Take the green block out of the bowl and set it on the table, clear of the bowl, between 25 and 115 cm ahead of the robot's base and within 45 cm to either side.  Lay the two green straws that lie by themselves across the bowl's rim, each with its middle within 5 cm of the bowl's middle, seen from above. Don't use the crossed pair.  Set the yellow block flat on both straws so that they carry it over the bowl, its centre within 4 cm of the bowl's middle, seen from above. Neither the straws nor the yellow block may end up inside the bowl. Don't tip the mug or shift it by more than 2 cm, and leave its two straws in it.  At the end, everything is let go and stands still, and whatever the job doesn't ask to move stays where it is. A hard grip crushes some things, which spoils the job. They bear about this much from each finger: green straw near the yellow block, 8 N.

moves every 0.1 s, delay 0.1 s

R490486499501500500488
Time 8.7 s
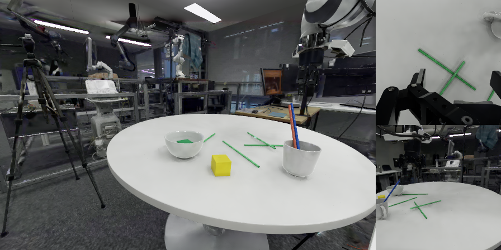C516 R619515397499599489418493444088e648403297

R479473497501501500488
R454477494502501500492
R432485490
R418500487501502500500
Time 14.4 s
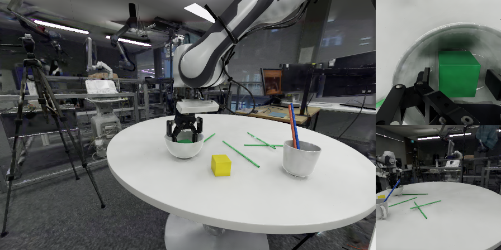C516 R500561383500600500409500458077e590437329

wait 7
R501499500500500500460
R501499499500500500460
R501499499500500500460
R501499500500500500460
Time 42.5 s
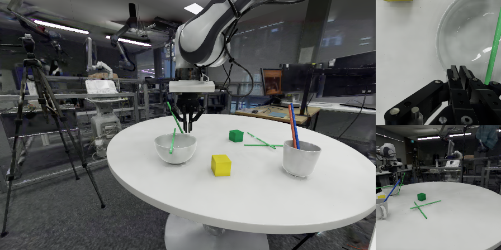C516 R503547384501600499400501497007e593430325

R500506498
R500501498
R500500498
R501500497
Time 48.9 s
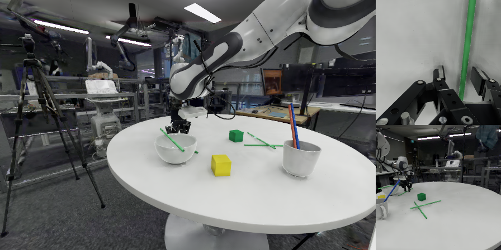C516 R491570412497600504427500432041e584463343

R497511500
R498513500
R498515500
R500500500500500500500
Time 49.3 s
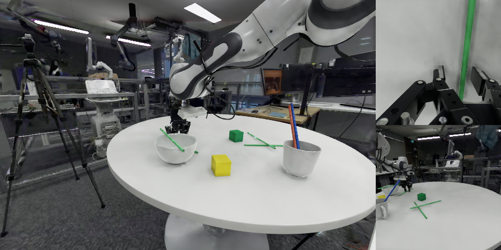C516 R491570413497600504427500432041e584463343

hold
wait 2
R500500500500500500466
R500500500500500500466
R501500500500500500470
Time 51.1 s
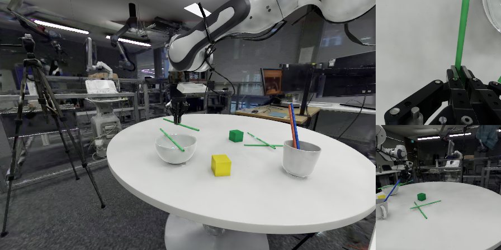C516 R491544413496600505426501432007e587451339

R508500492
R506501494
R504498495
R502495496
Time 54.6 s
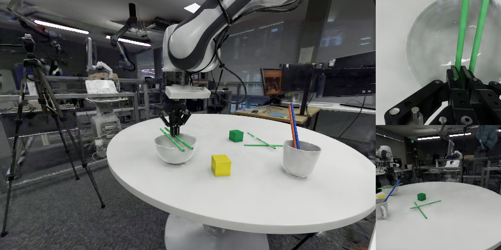C516 R491550380497600504411499455007e589435325

R512498492501503499500
R512496492501503499500
R512496492501503498500
R512496492501503498500
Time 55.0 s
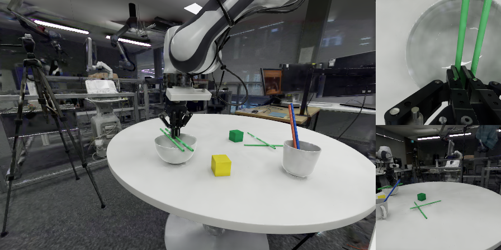C516 R491550380496600504411498455008e589435325

R512496492501502498500
R511497493
R508497495
R505498498
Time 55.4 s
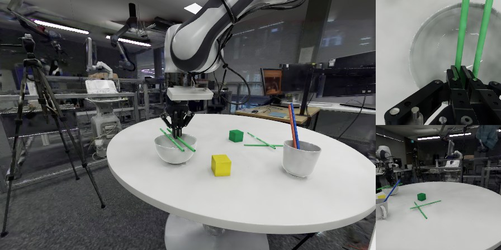C516 R493549378498600504410500457008e590433324

R502499500
hold
R499502502
R498502502
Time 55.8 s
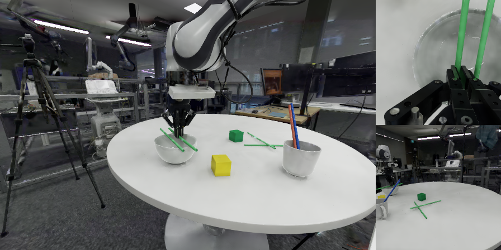C516 R494549377498600504410500457008e591432323

R498502502
R498501502
R498501502
R498501502
R498501502
R498501502
R498501501
R498501501
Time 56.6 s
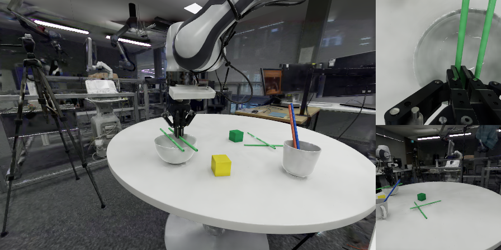C516 R494549377498600505410500457008e591432323

R498501501
R498501501
R498501501
R498501501
R498501501500500500508
R498500500500500500508
R499500500500500500505
hold
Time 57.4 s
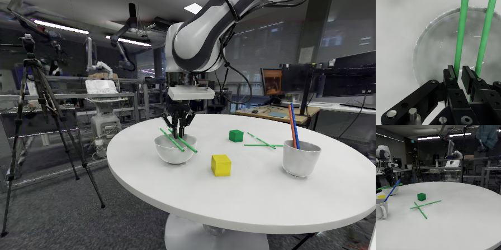C516 R494549378498600505410500457016e590432323

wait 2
R499490498
R498479496
R489473482498501499500
R482470466497501498500
R475476452497500498500
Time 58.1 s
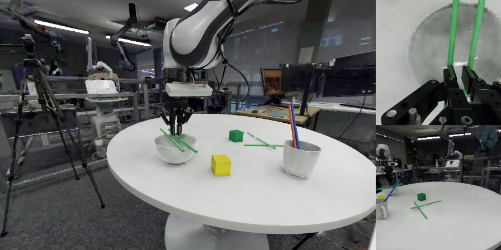C516 R491545377497600505410499457016e590432322

R470483444497500498500
R469496442497500498500
R469505445497501497500
R475522459497501497500
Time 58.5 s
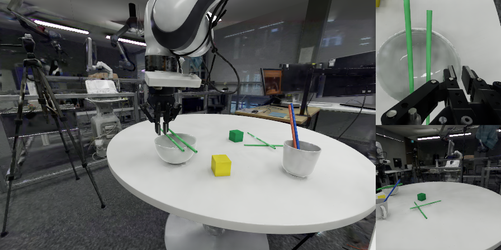C516 R481541360497600503410499457016e587433318

R481535473497501497500
R492538489498500497500
R498535501
R499521505
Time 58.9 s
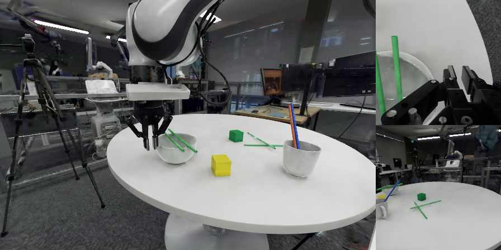C516 R476551351500600501410501457016e582439316

R498508505
R498500504
R499496504
R500497503
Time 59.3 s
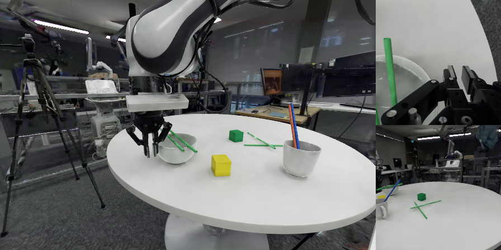C516 R475554351500600501410501457016e580441316

R501498503
R501499502
R501499501
hold
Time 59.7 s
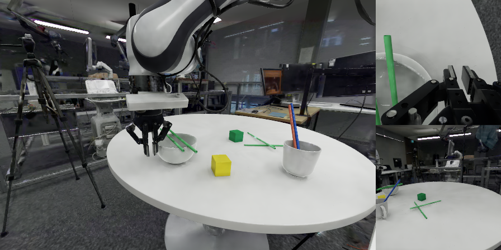C516 R475553352500600501410500457016e580441317

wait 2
R502499501
R503499503
R505499504
R506500505
R506500505
R507500505
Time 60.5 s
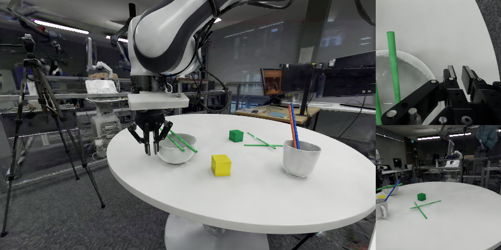C516 R476553353500600501410500457016e580441317

R507500504
R508500504
R508500504
R509500504
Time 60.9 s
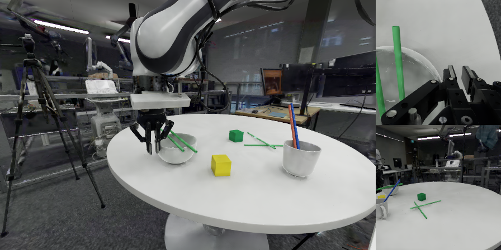C516 R476553355500600501410500457016e581441318

R510500504
R511500505
R511500504
R512500505
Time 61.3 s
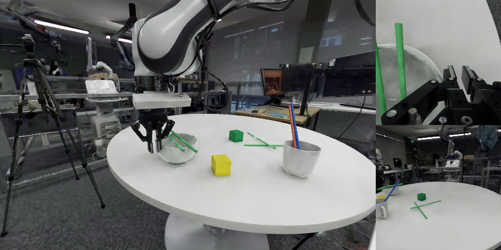C516 R477553357500600501410500457016e581441319

R513500506
R513500505
R514500505
R514500506
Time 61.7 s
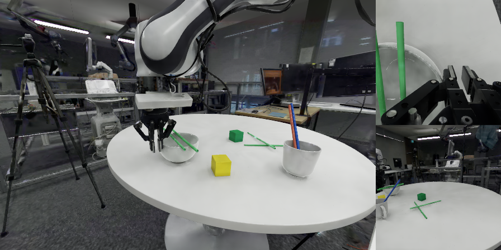C516 R478554359500600501410501457016e581441319

R514499504
R514499505
R515498505
R514498504
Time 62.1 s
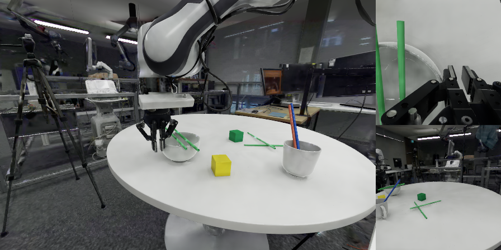C516 R479554361500600501410501457016e582441320

R515498505
R515498505
R514498503
R514498503
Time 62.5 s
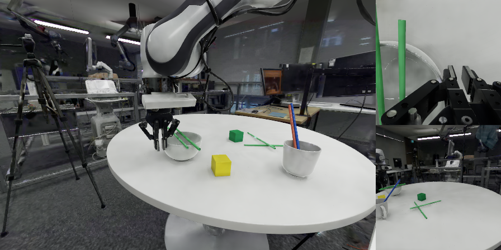C516 R481554363500600501410501457016e582440321

R513498503
R513498502
R513498502
R512498501
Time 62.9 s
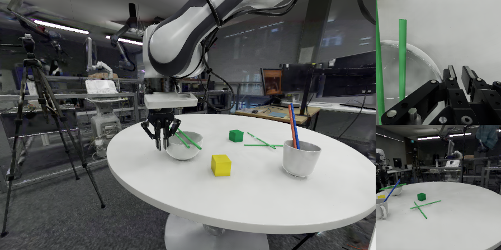C516 R482554364500600501410501457016e583440321

R511498499
R510498499
R510498498
R510498498
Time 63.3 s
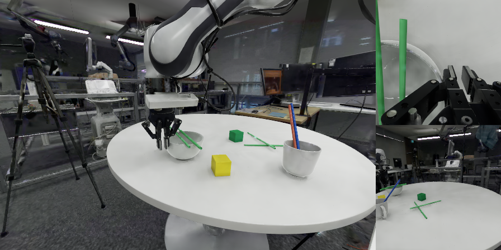C516 R482554365500600501410501457016e583440321

R509498498
R507498497
R504499497
R501500498
